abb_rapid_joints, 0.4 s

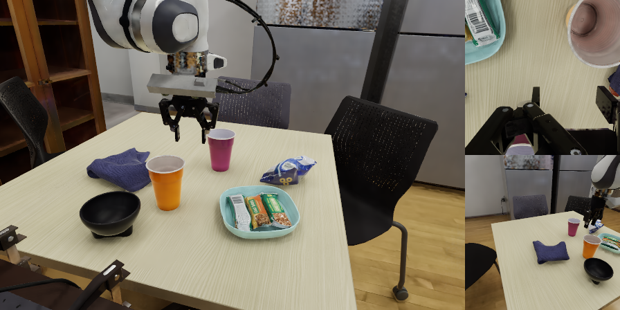R joints -3 26 -2 -123 5 154 -25, 591 -41 161, 9 4 -100, -24 97 2, 63. Camera -3 -340 435, 86 27 -43, 32 -95 4
MoveAbsJ [-3.1,26.3,-1.5,-122.7,5.5,153.8,-25.0], vmax, fine, tool0;
g_MoveTo 62.8;

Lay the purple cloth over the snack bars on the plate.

MoveAbsJ [4.7,26.6,-3.6,-120.8,4.1,150.3,-10.4], vmax, fine, tool0;
g_MoveTo 72.2;
